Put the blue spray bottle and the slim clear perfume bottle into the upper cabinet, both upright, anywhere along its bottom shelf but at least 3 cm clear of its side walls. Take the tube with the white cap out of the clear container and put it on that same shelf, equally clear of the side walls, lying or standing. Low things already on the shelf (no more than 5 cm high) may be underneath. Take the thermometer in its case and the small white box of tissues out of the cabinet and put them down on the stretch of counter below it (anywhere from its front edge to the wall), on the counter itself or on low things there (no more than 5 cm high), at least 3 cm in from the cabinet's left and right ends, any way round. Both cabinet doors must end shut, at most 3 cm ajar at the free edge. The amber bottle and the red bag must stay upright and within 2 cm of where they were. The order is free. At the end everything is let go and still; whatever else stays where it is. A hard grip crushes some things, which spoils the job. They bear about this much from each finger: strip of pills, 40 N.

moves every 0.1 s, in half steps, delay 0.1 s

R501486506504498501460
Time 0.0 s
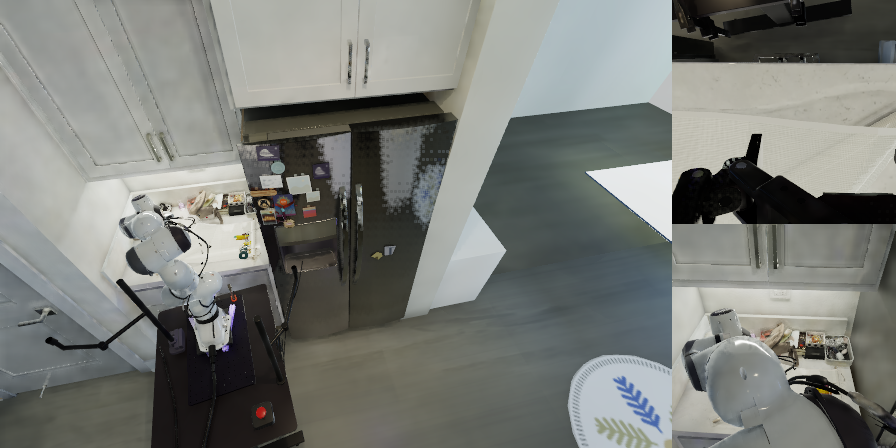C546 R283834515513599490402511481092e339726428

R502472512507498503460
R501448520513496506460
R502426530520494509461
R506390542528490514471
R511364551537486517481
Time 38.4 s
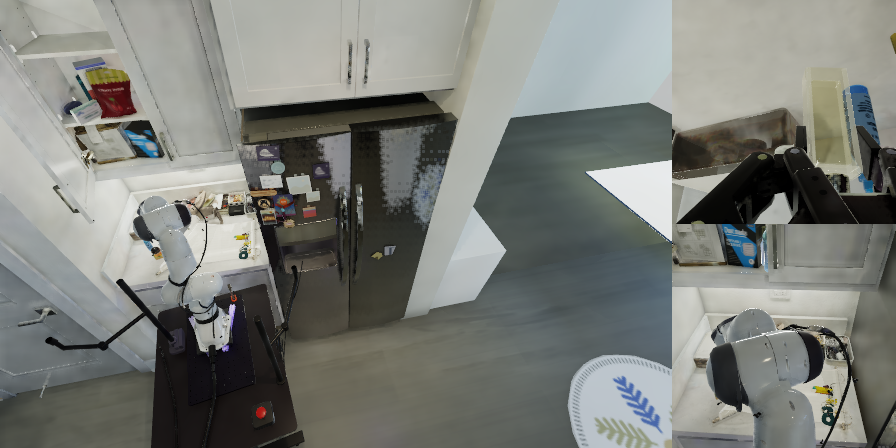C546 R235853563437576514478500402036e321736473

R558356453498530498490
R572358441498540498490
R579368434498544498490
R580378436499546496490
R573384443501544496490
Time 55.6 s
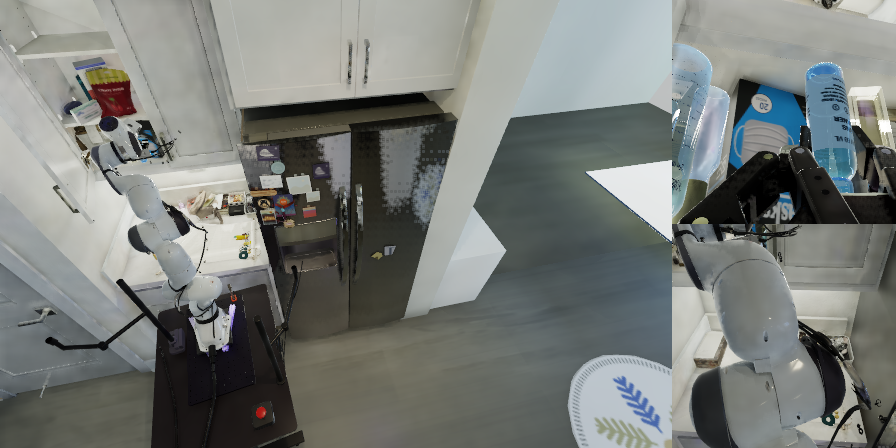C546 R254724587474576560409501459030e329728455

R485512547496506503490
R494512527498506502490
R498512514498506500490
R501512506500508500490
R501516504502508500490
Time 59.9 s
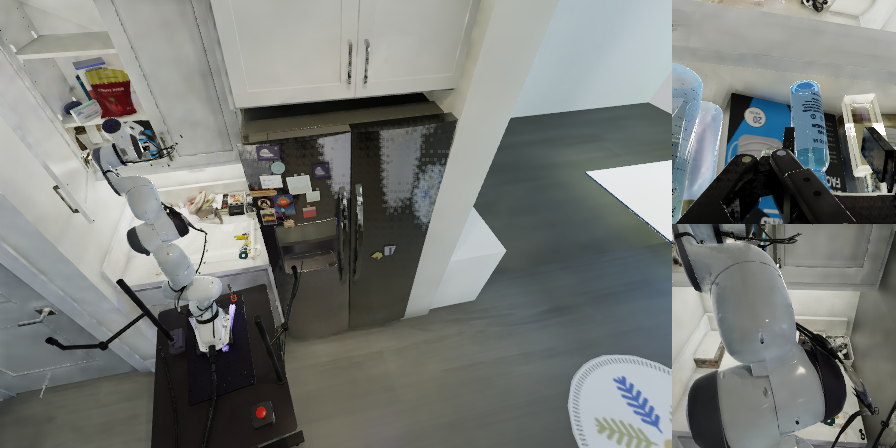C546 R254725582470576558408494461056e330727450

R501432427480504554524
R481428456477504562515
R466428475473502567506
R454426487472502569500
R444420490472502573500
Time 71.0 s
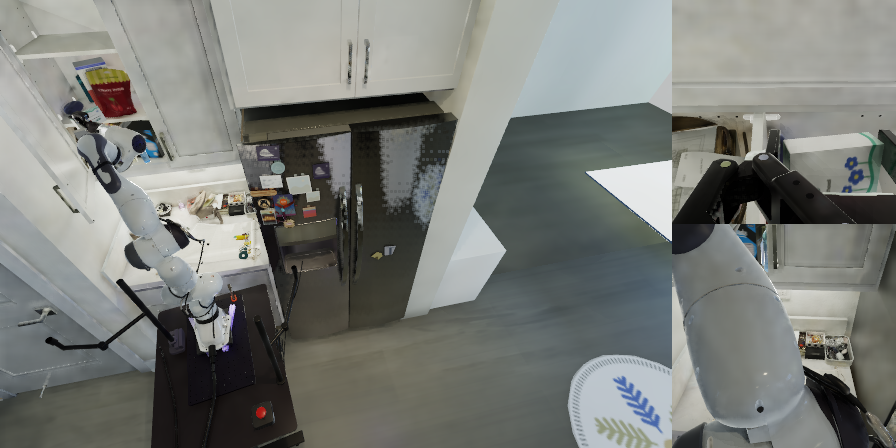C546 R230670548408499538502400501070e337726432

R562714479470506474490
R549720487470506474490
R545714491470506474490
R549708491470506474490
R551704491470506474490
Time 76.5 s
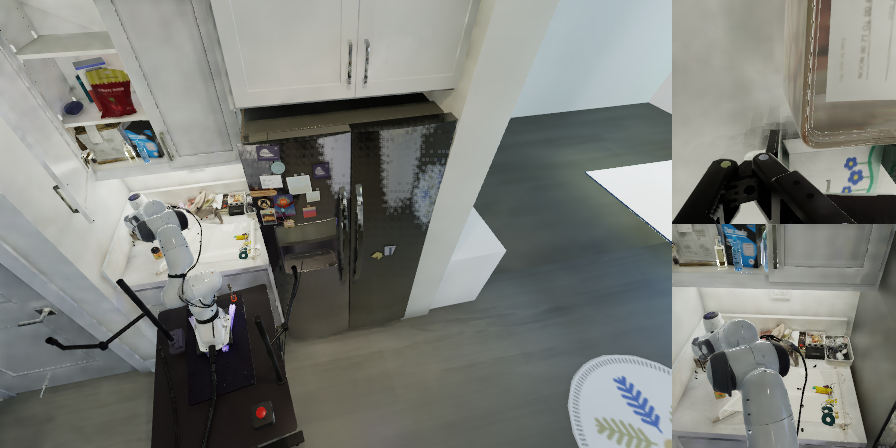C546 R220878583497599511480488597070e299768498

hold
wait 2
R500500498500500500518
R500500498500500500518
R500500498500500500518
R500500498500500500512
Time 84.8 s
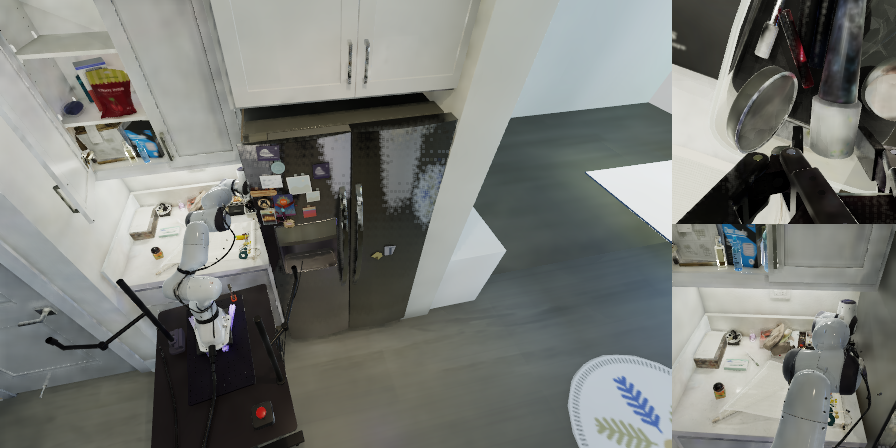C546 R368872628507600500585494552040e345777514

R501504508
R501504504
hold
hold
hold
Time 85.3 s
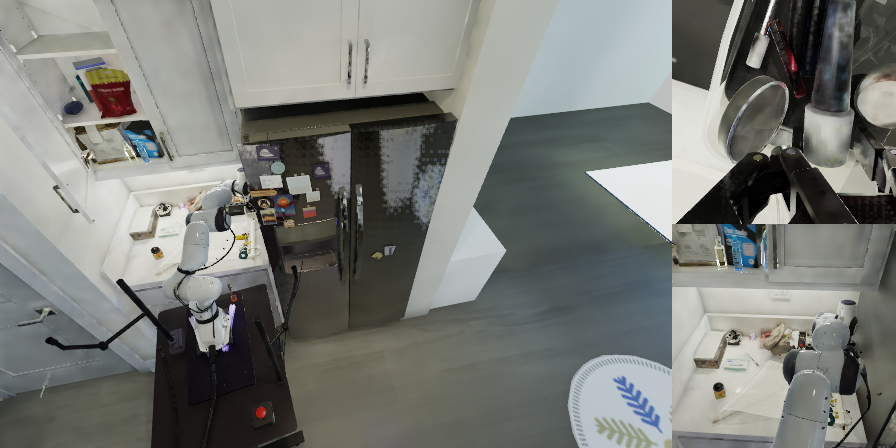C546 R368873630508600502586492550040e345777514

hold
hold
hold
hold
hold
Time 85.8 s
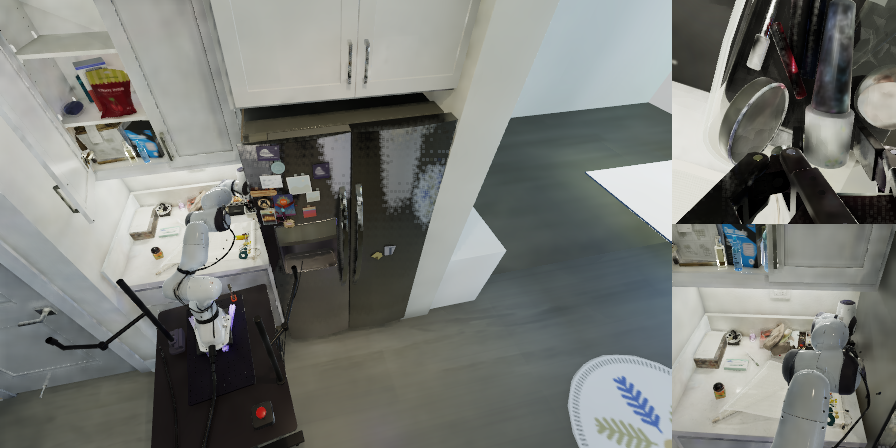C546 R368873630509600502586491550040e344777514

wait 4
R500496498
R500496498500500500460
R500496498500500500460
R500496498500500500463
R500496498500500500468
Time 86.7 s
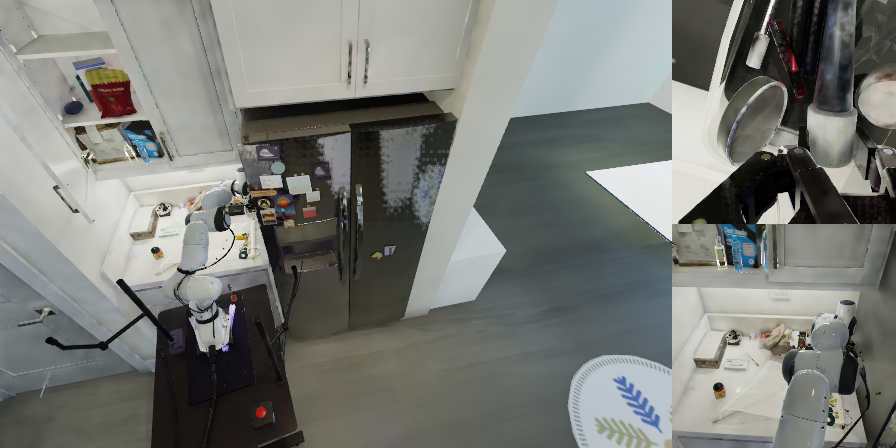C546 R368873630509600502586491550032e344777514

R500496498500500500468
R500496498500500500468
hold
hold
hold
hold
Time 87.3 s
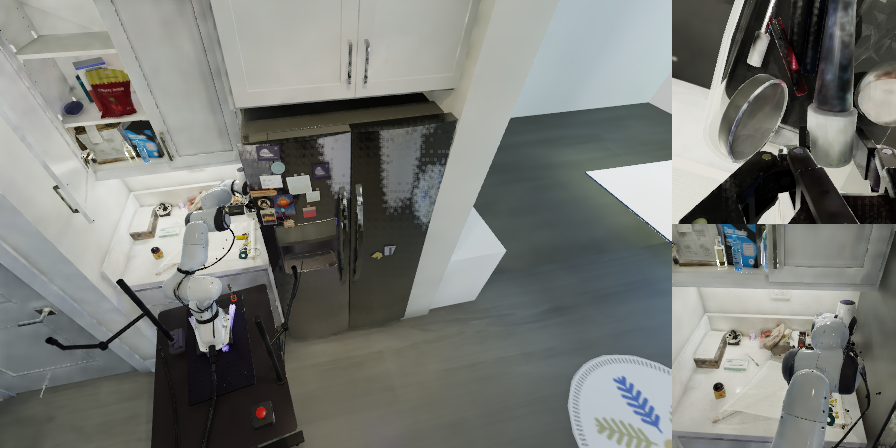C546 R368872629509600502586491550032e344776514

R498482500
R498464498
R495446497
R495434493
R495438480
R496444470498500502490
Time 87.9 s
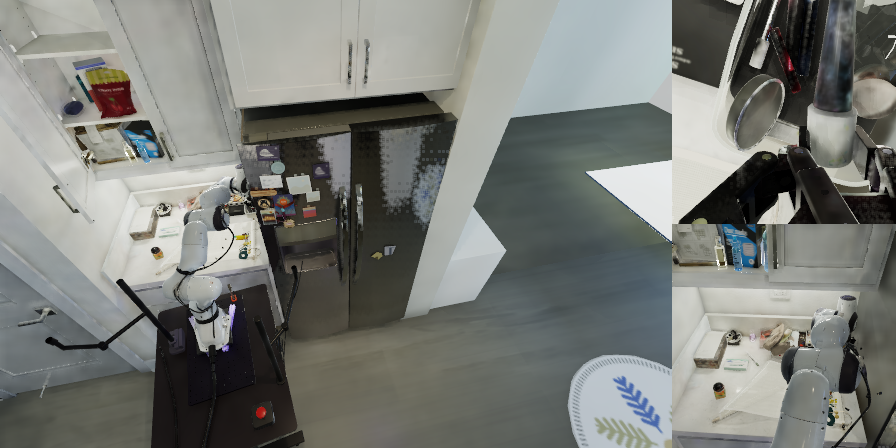C546 R367865630508600504586491550032e344773512

R495464452501500504490
R497480438503500504490
R495490422507500507490
R491496408509498509490
R486492393512498510490
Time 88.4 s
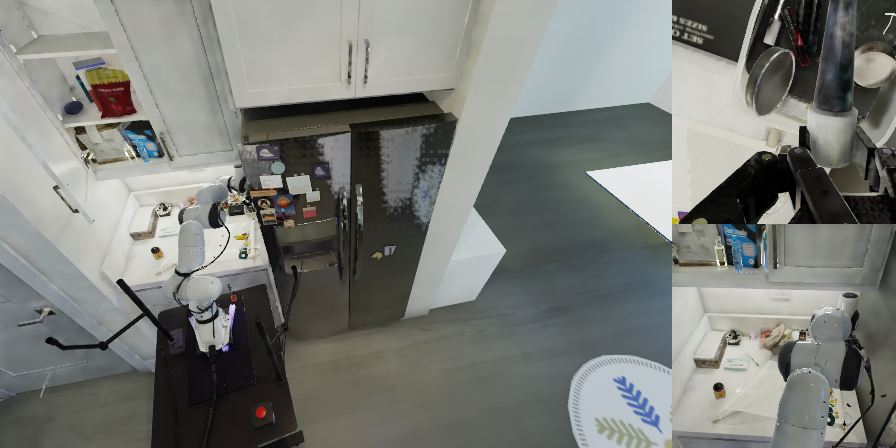C546 R367860624507599507587490549032e343762506

R479488382514496512490
R467474373518496516490
R457462369521496517490
R440440363525496519490
R425422359527496520490
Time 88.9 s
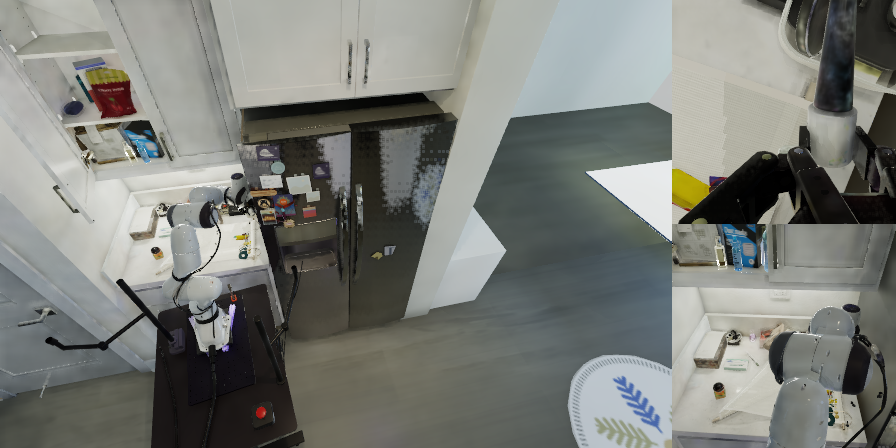C546 R364858606501598517587490548032e343744489

R413402359531498520490
R407390360533498521490
R402378367535498521490
R399372375535498521490
R399364389537500519490
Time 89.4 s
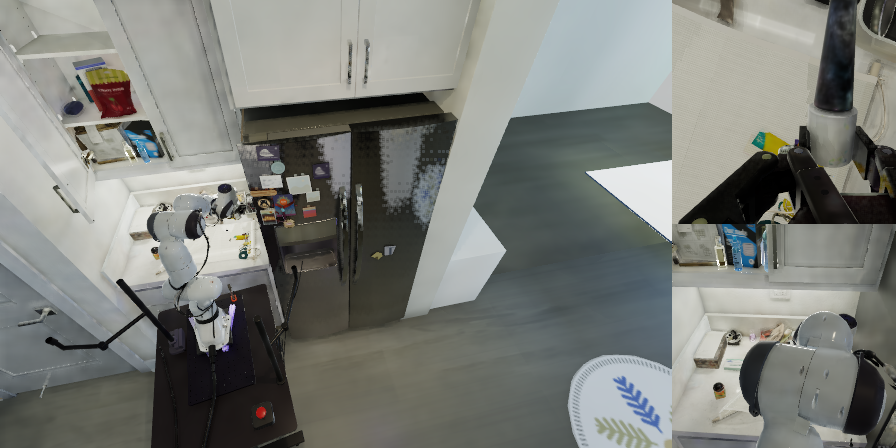C546 R347842583489593535588492546032e342729459

R397358404539502519490
R395350420541504518490
R395346432539506521490
R395342443539508521490
R394340449539510521490
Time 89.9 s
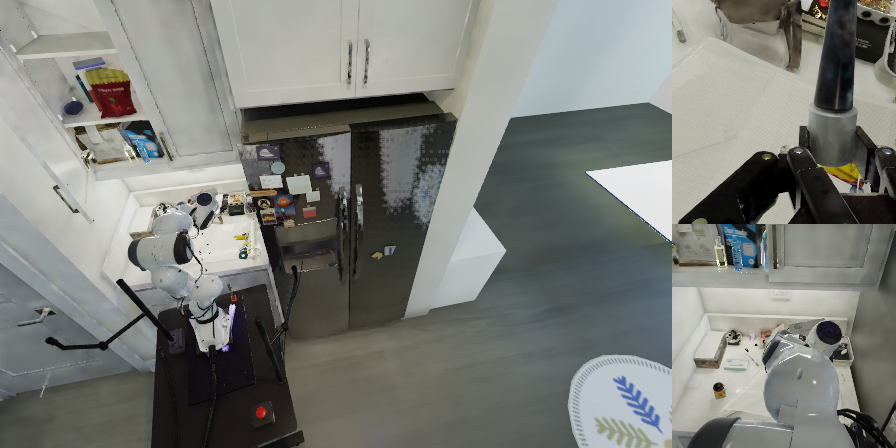C546 R327819567481581556590492543032e342727425

R394338453539510521490
R392338455540510523490
R393338457538510523490
R393338457538510523490
R393338461538510523490
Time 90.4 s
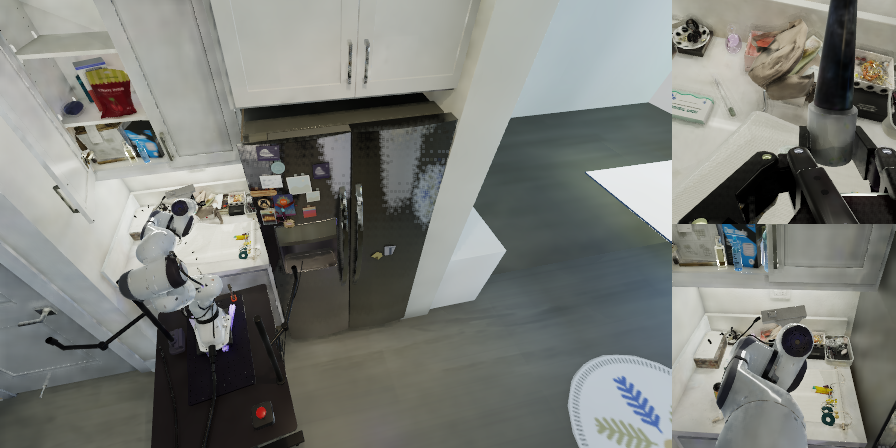C546 R306792558476562575593492537031e341735401

R392336463538510523490e447550425
R398332479540508523490e438538450
R402324494540508523490
R411314525542508522490
R414310547542506522490
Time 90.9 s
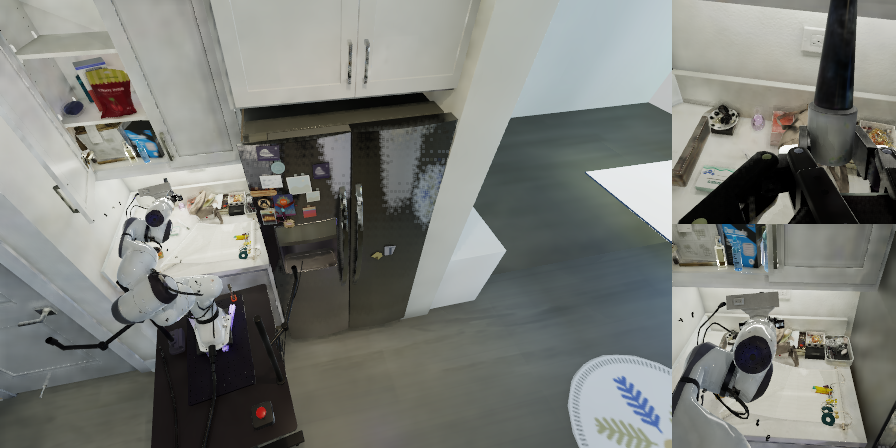C546 R288765550473537589595495531031e336743388

R420318576538502523490
R424328600536500523490
R429366624527498520490
R431402639519498517490
R433444649510496511490
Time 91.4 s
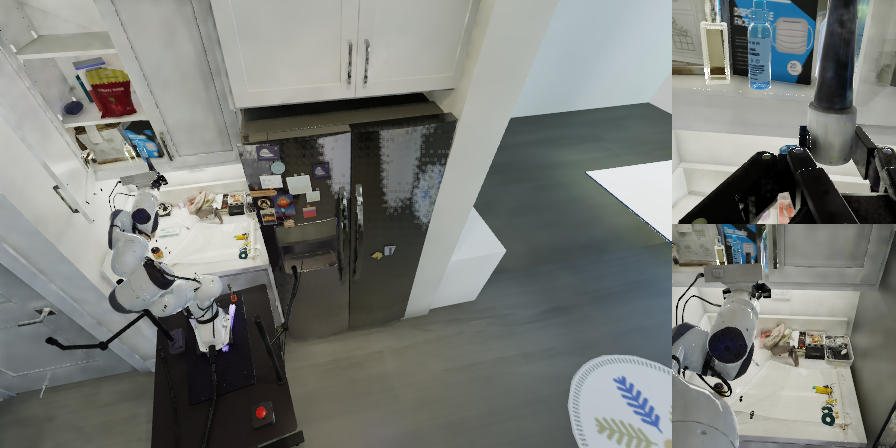C546 R278737558473510596596497527031e332737398

R435468651505496507490e490436697
R441482652503498506490e488450692
R443488650503498506490
R448494641501498506490
R454500630501498508490
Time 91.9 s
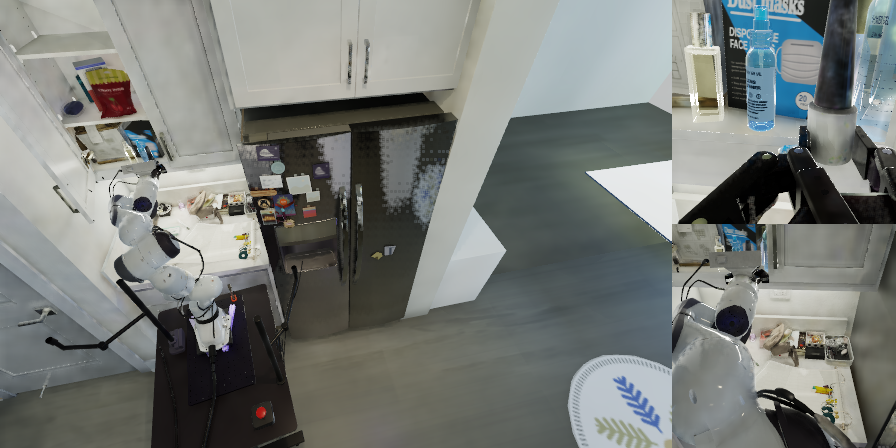C546 R270736578473507596596497528031e331728424

R462500602501498508490
R471498581503498506490
R478498560
R482498545
R485500537501498506490
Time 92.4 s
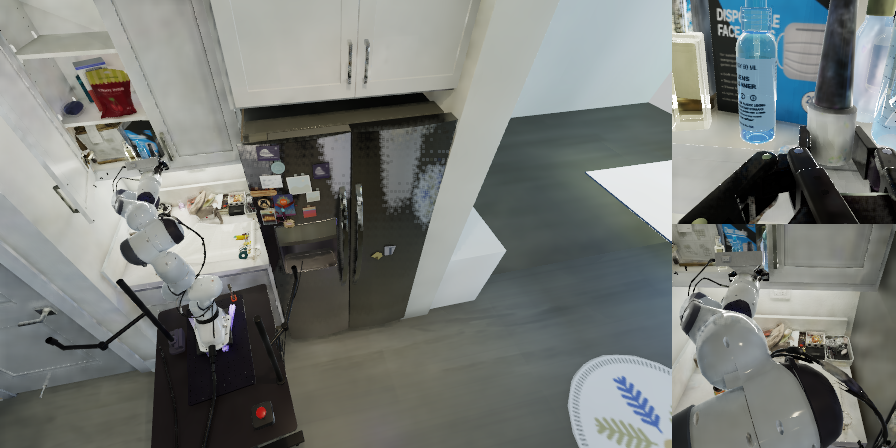C546 R266741589472507596596497528031e329726439

R488502532501498508490
R490498532501500508490
R494496529501500508490
R494494527499500506490
R494494527499500506490
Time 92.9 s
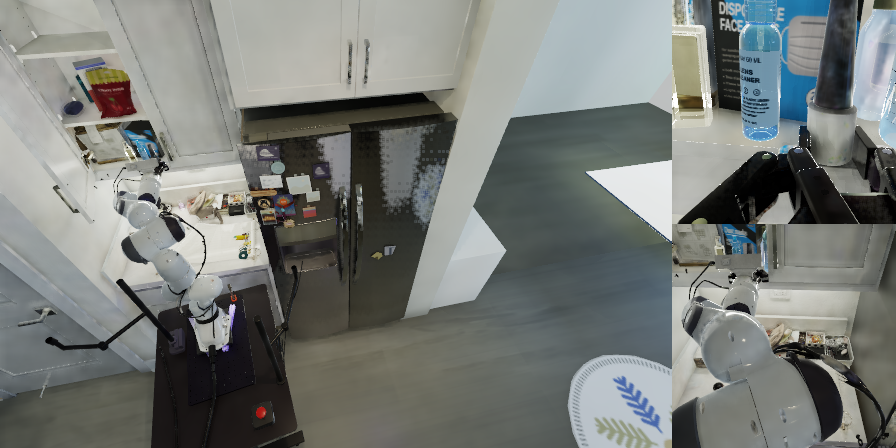C546 R265742590472506596596497528031e329726442

R494494527497500507490
R494494527497500507490
R494494527499500506490
R495494523
R498494516
R499494508
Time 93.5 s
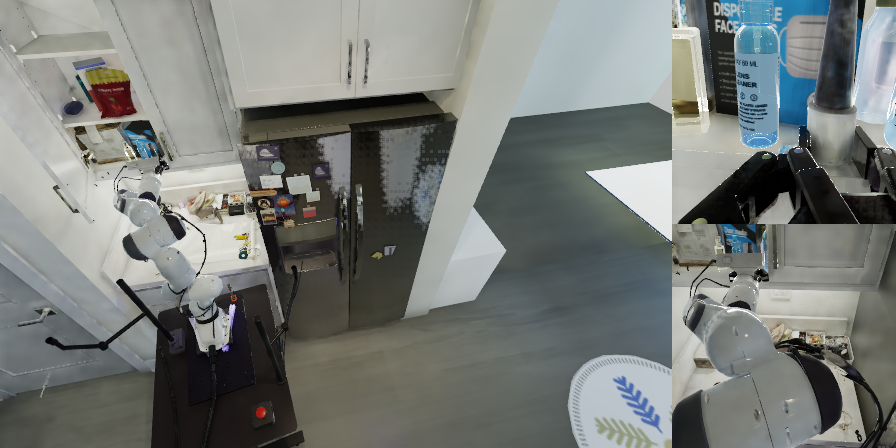C546 R264742593472506596596499528031e329726445

R500494500
R501494496
R501496494
R501498494
R501500494
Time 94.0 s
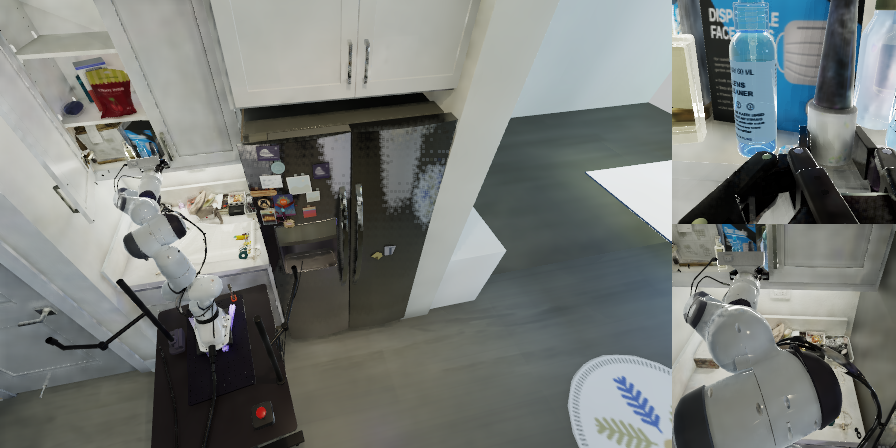C546 R264741594472505596596500528031e329727446

R501500494
R503500493
R503500493
R503500493
R503502495
R503504495
R503504495
R504504497
R504504497
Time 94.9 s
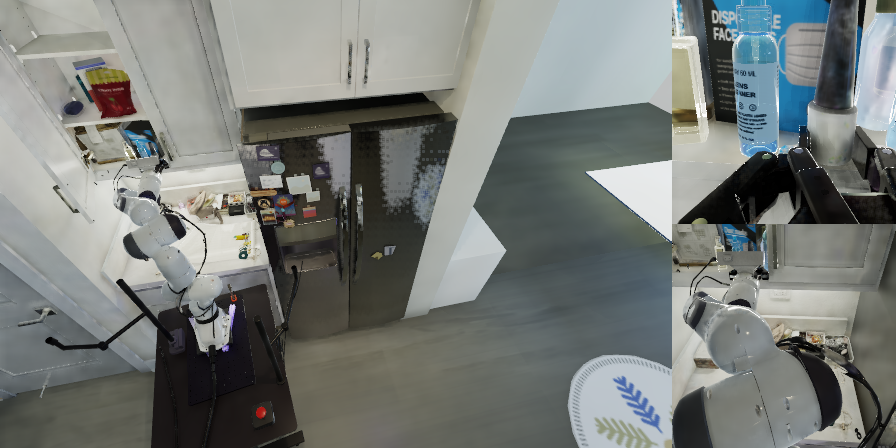C546 R264741594472505596596500528031e329727446

hold
hold
hold
hold
hold
R498498500500498500515
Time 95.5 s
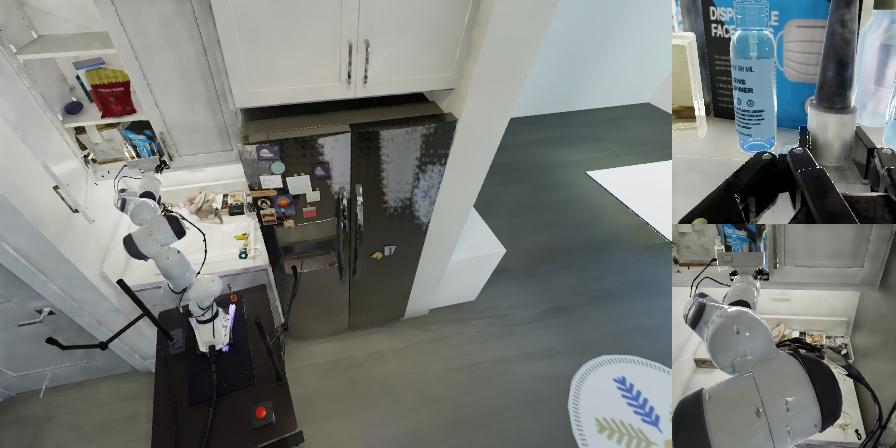C546 R264742593472506596596500528031e329726445

R498498500500498500515
R498498500500498500515
R496500501500498498508
R496502501
R496504501
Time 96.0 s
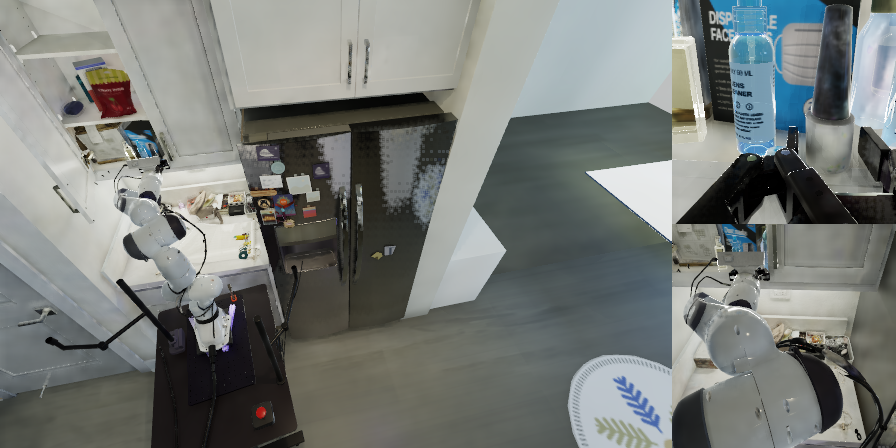C546 R265741593472505596596501528046e329726445

R498504500
R498502502
hold
hold
hold
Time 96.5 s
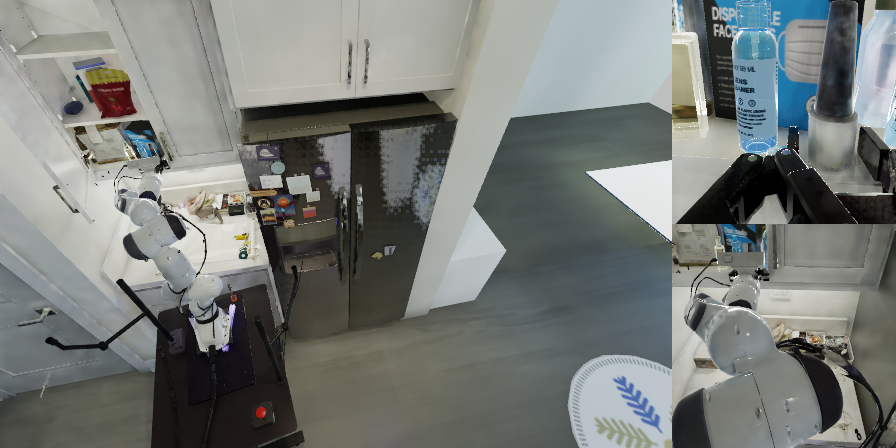C546 R264742593471506596596500529046e329726445

R509494476
R515488451
R526484415
R532482388
R533476368502496486460
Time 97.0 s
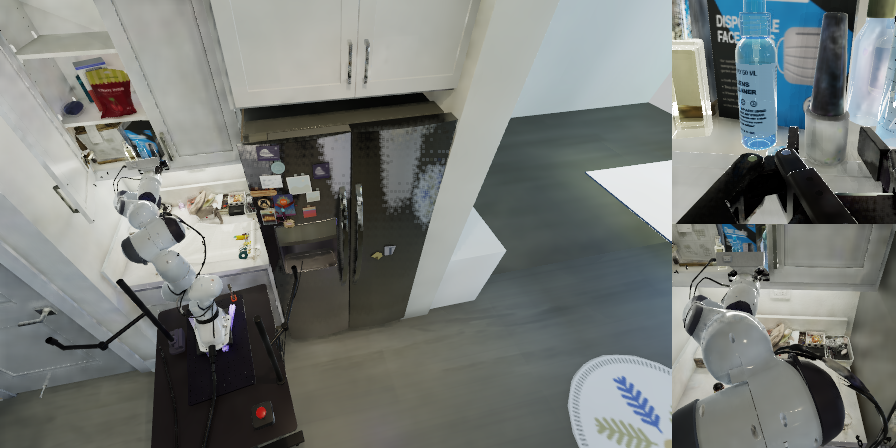C546 R266740588471505596596500529046e330726438

R534472356504492473460
R528466358509488454460
R521460364515484437467
R514458373518482427477
R511458381519480422486
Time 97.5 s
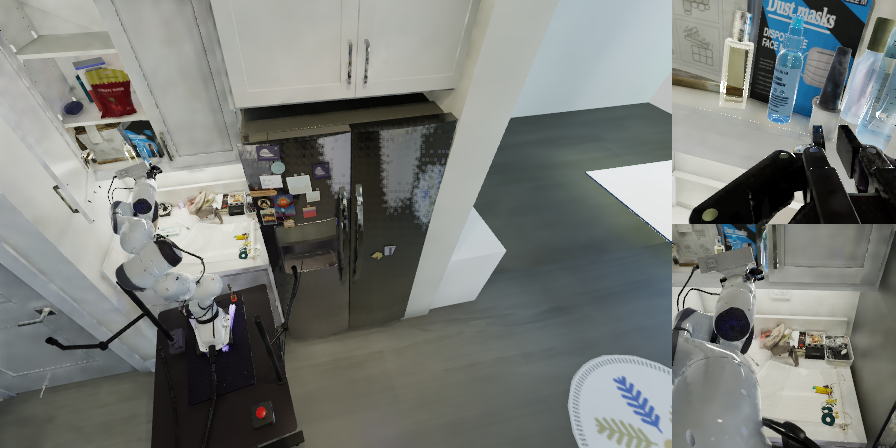C546 R269732565466508594591478535009e336730412

R508458386521478420500
R504456390521478420500
R500454391521478420500e531564405
R496452391521478420500
R490448390522478418500
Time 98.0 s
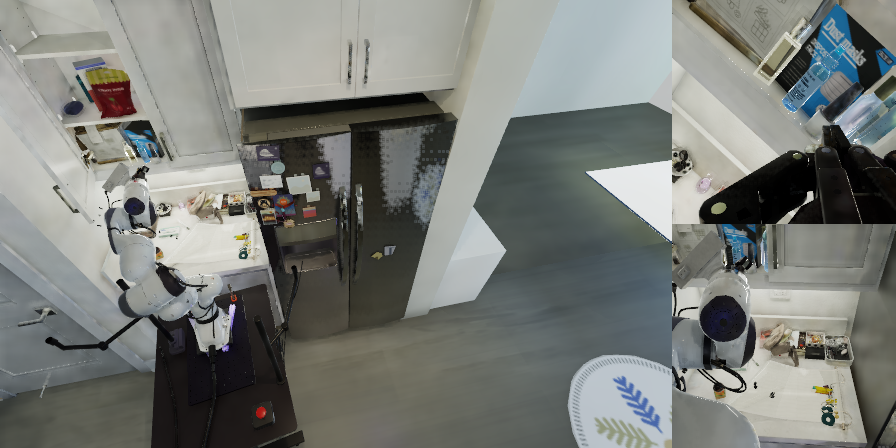C546 R270725545459517590564435542000e343741391

R484442389522480418500
R478438388520482418500
R471436385520484418500
R463432382520486416500
R454432377520488416500
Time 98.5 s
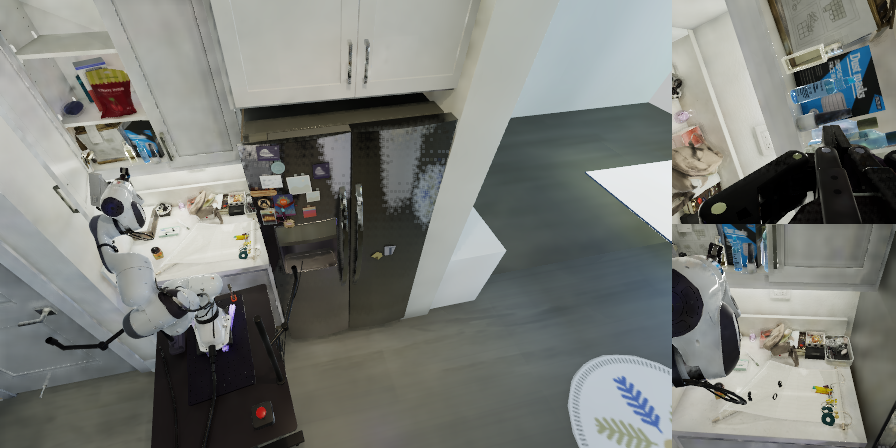C546 R270716523462529588519409538000e346753378

R443430375520492414500
R437430372518494415500
R433428372518494415500
R431426375518496415500
R428426379518496415500e440480515
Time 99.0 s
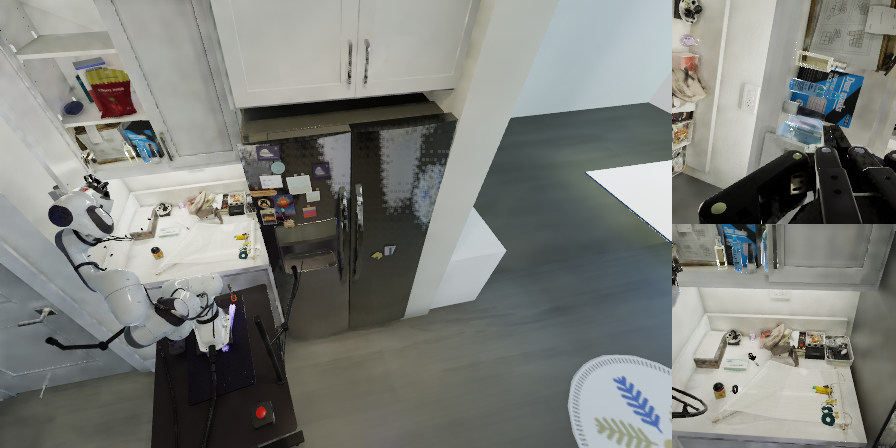C546 R264707497477536590470409528000e345758373

R423428386518496413500
R401436401513494411500
R380442414509494410500
R358454438502492415500
R342460456498490417500
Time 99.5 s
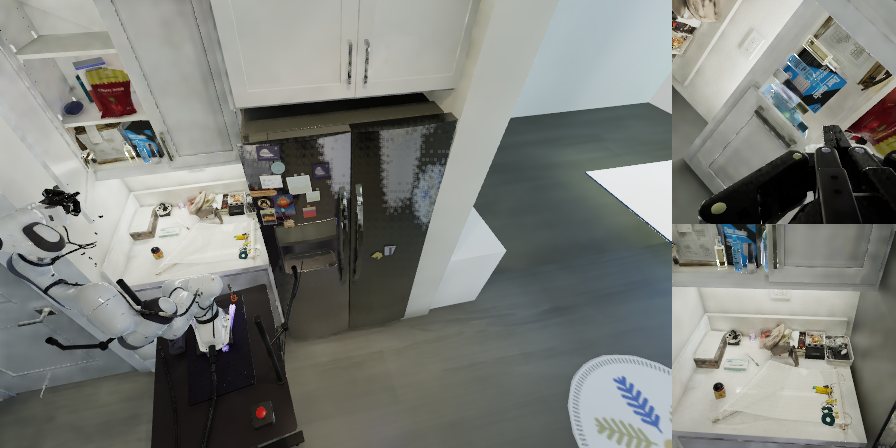C546 R254699473498533594428434522000e335758374

R340464497494486418500
R344466527490482417500
R371466569487476423500
R395464596486472431500
R425466594484470446500
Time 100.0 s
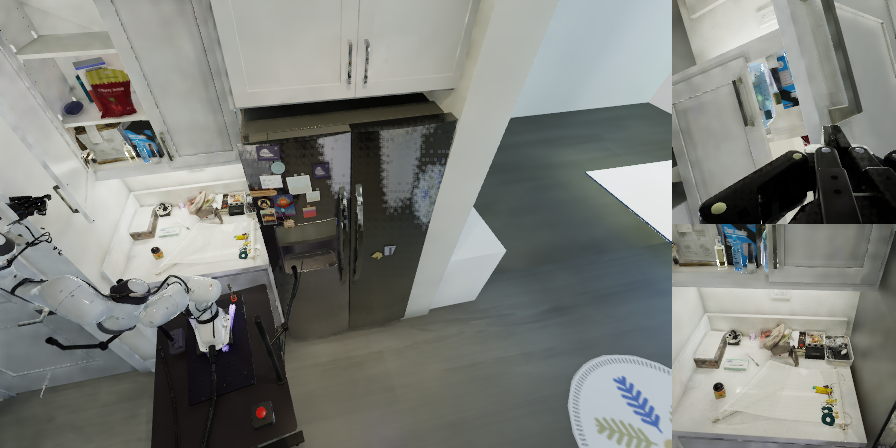C546 R231697472514530594405477521000e314750386

R441470577486472458500
R452474545488474473500
R457476520491476483500
R461478508495480491500
R464480503497482492500
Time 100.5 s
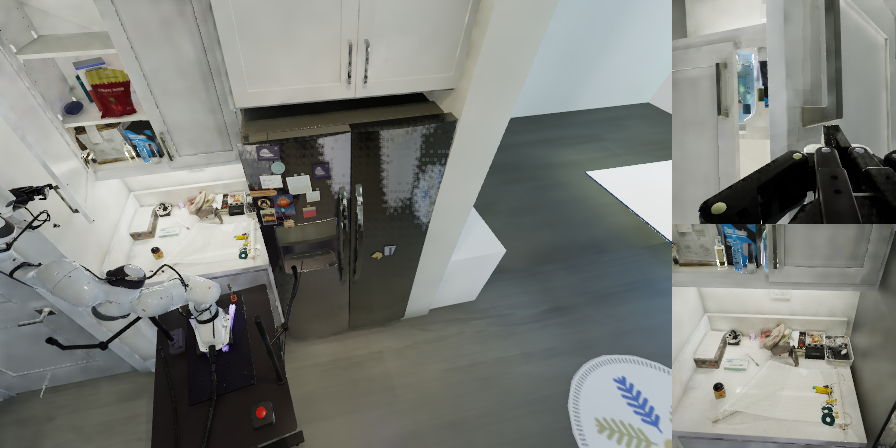C546 R227695483515533593401496517000e308745395

R466484505497484492500
R469484507497484492500
R473484510497486494500
R479486511498490498500
R487492508498494500500
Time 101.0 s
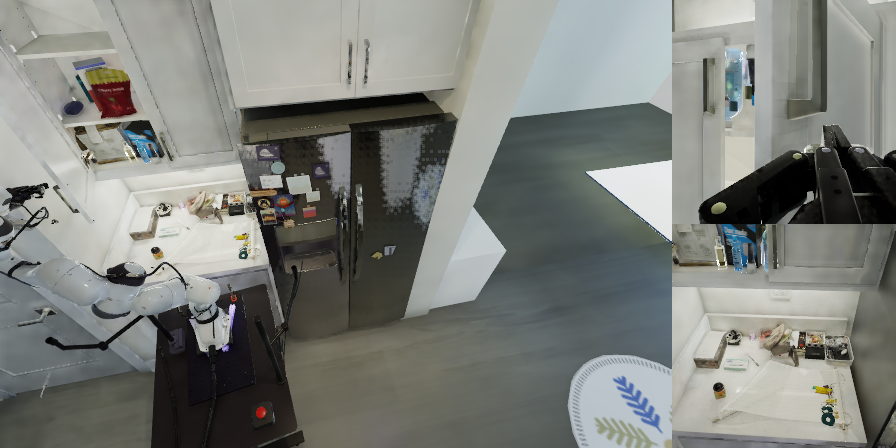C546 R224694483510534594401499511000e308744397

R492498503
R498502498
R499504494
R501504494
R501504496
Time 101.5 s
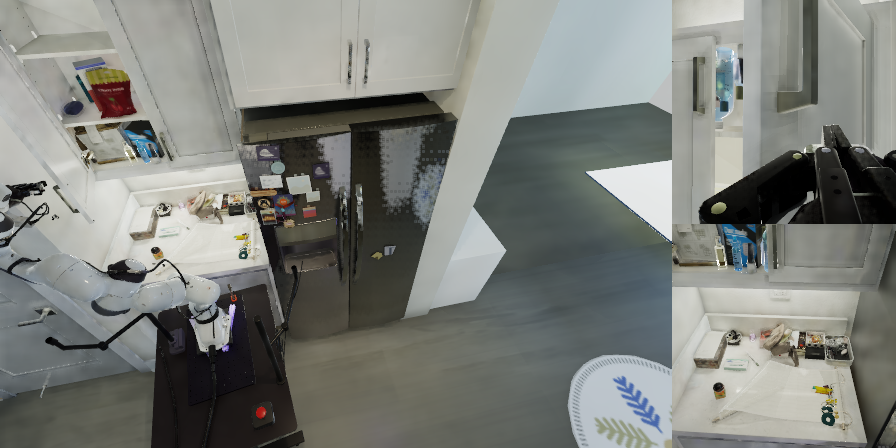C546 R222693484508535593400500508000e308743399

R504502497
R504502497
R504502497
R504502497
R504502499
R506502501
R507502503
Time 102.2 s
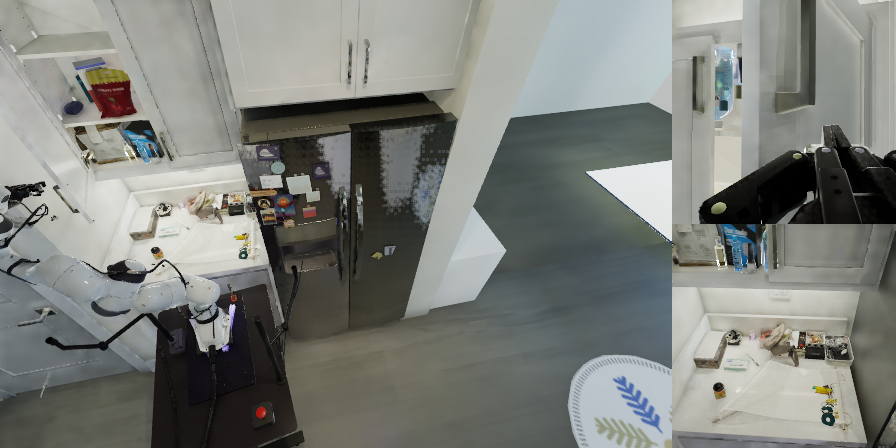C546 R222693483508534594400500508000e308743399

R507502503
R504504501
hold
hold
hold
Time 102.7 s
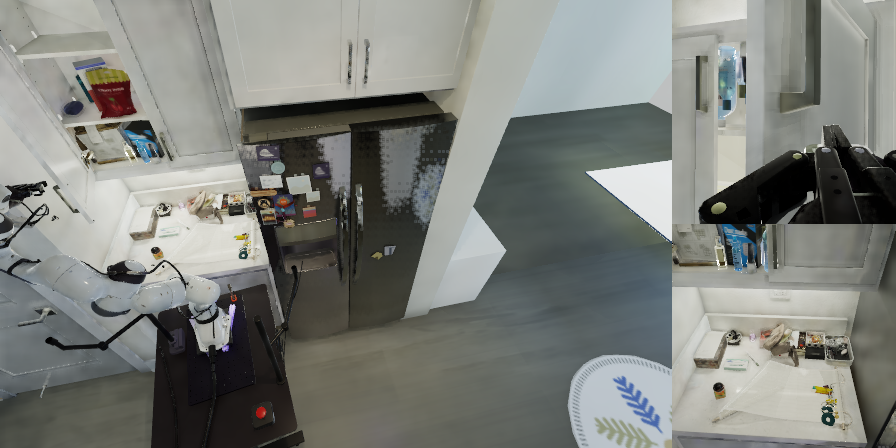C546 R223693484509534594400500510000e308743398

hold
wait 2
R511502508
R525502519
R539500529
R547502534500496498500
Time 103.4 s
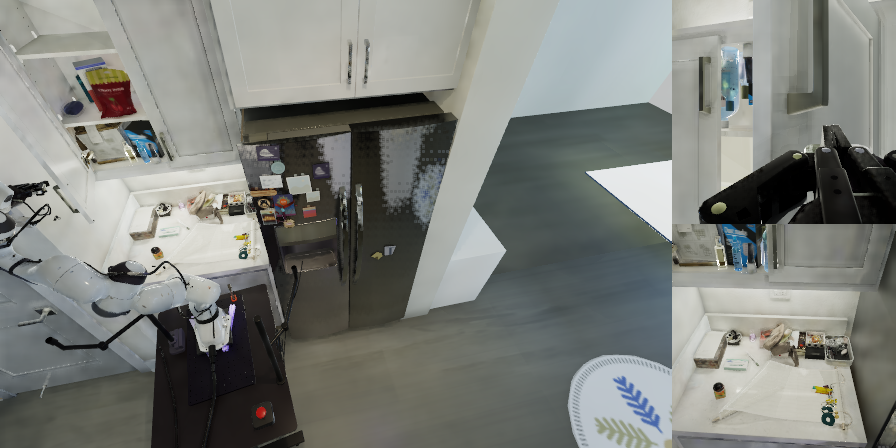C546 R225693485509534593401499510000e310743397

R563502541502492498500
R577504545501490496500
R600506560501488494500
R616508576503486492500
R620510590505484491500
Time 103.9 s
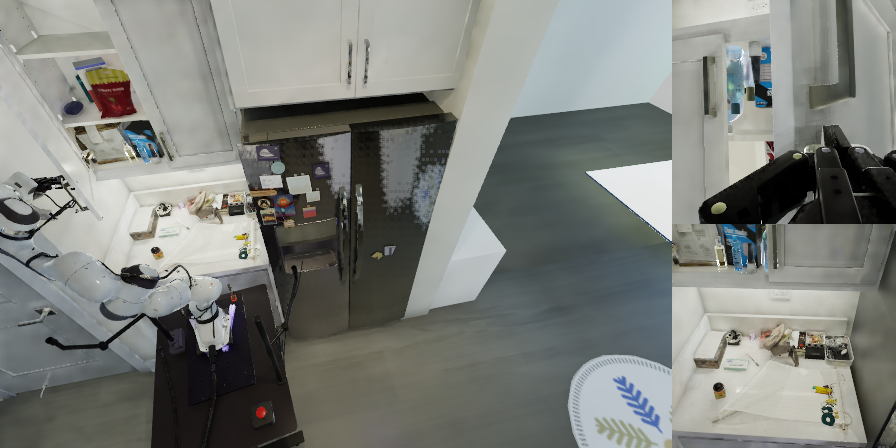C546 R238692494503536593400496505000e322742393

R619514598505484491500
R610518603504484489500
R600518607504484489500
R587518613504484489500
R578518616504482489500
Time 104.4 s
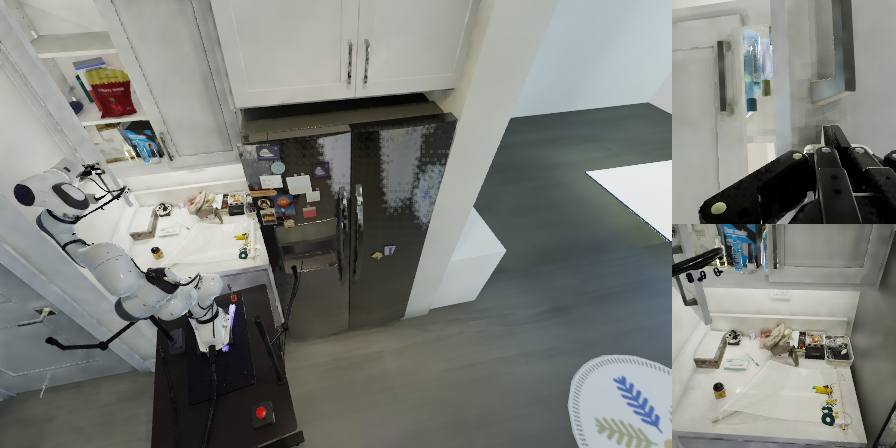C546 R262691514494535593400494496000e339740391

R564516622504482487500
R551516628502480488500
R534514637502480488500
R521512642503480490500
R503510631503480490500
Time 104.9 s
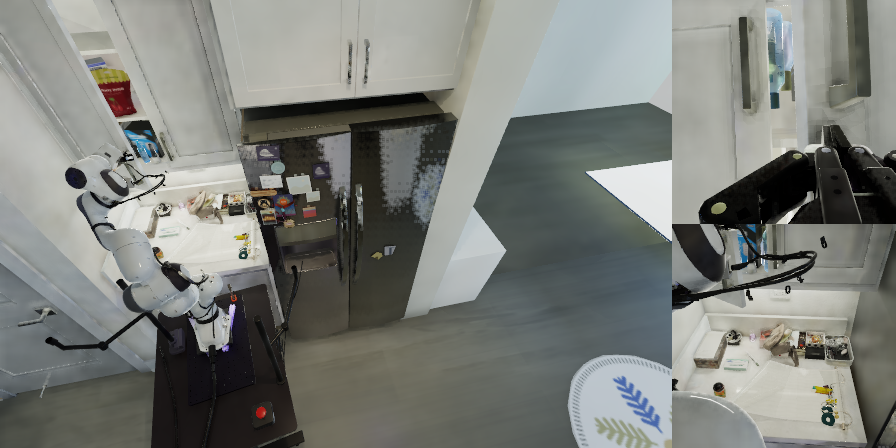C546 R279692537487534593401495488000e346737397

R493510616501482490500
R480506598501484490500
R474500585501484490500
R469496579501486490500
R467494578501486490500
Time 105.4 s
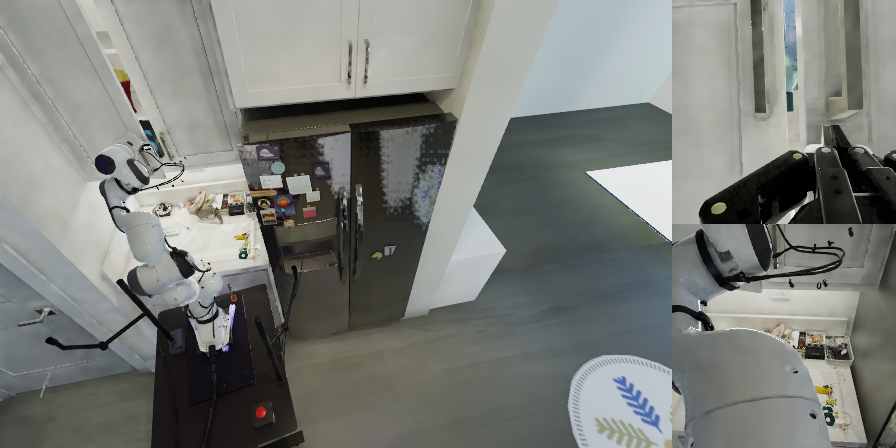C546 R284694557481534592402496481000e347732408

R465494580501484492500
R463494582501484492500
R460496585501484492500
R458496587501486492500
R455496581501486492500
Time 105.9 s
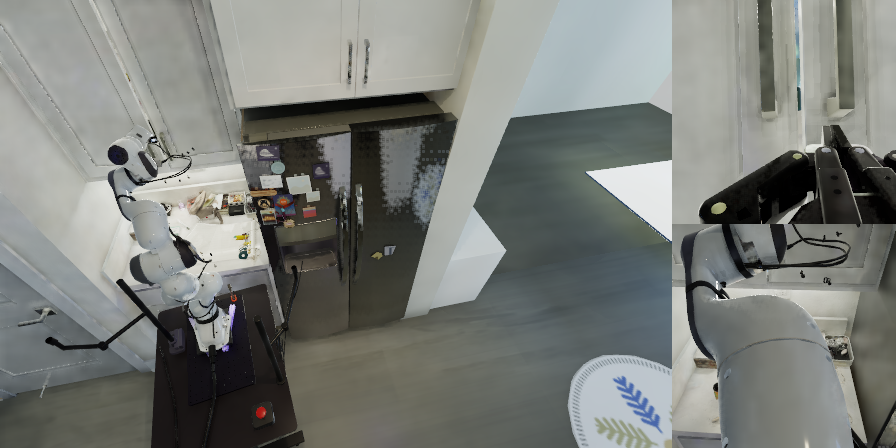C546 R285693570477534591403496477000e347728418

R454496575501486492500
R455496553501488492500
R456494533503490492500
R458494518503492493500
R461496510501492494500
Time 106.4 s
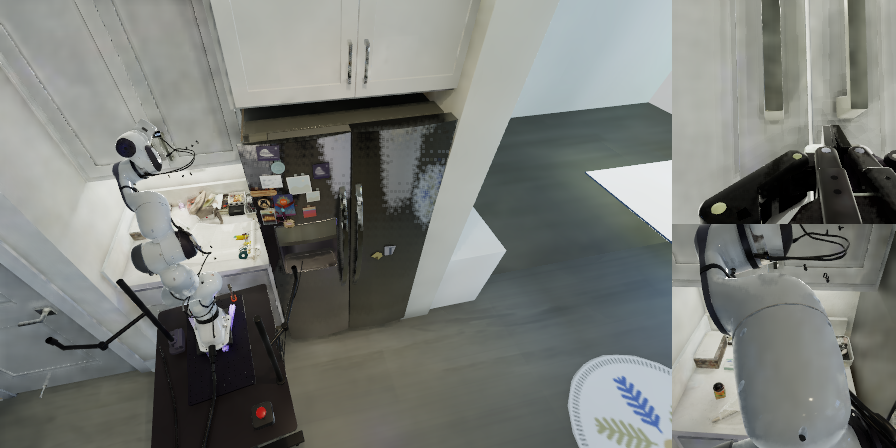C546 R284693580474534590404496474000e345727427

R463498507501492492500
R465500507501492492500
R469502509501494494500
R479502507
R491502505
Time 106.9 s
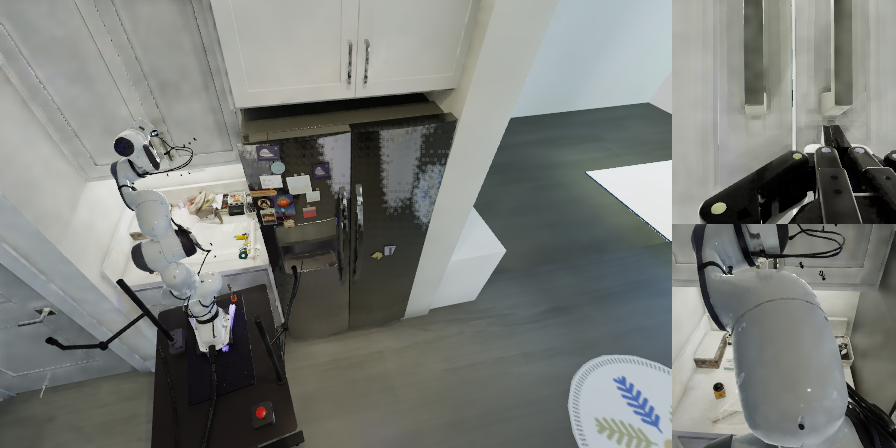C546 R280693581472534590404499471000e344726429

R496500501
hold
R501498496
R503500495
R506502497
